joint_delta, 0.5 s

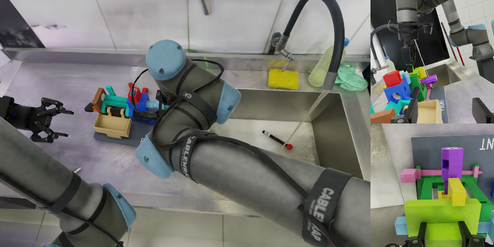R joints -32 -104 -106 -53 75 -117, 468 76 399, 26 -2 -97, 10 100 0, 41. L joints -32 -125 -97 -135 61 194, 383 425 403, -7 -100 -2, -96 7 -27, 67. Camera 73 10 1020, 47 8 -88, 9 -100 -4

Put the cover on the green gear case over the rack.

R503491511496500503460 L500500500500500500499
